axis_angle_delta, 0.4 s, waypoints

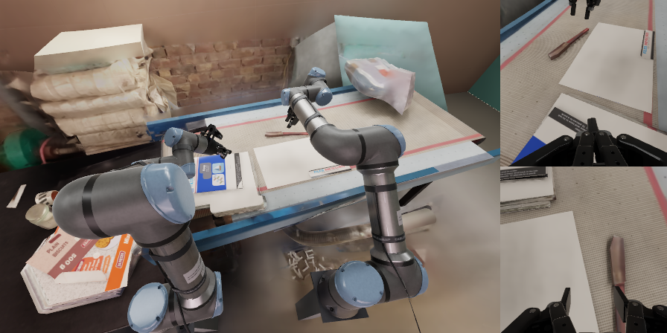R 835 -280 152, 2 35 -94, 100 -5 0, 57. L 612 64 189, 35 -62 -71, -87 -50 0, 1. Camera -90 3 913, 64 -4 -77, -9 -100 -3

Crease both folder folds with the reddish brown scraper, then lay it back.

done
